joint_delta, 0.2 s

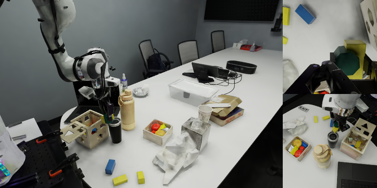R joints -7 17 10 -145 -34 155 38, 434 21 189, -3 -16 -99, 9 98 -17, 49. Camera 116 -632 675, 57 69 -45, 76 -65 -2

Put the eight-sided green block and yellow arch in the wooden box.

R531456533482550440559460
